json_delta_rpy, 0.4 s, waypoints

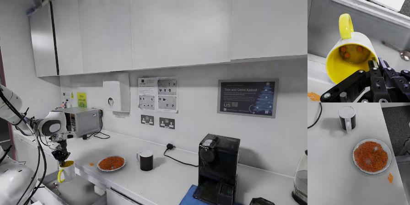R 278 232 45, -1 0 -100, -36 93 0, 6. Camera -101 -767 552, 80 58 -14, 59 -81 -2

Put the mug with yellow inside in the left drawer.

{"arm": {"position": {"x": -1.8, "y": 3.5, "z": -103.6}, "rotation": {"roll": 0.1, "pitch": -0.5, "yaw": 1.4}, "grip": 0.00}}
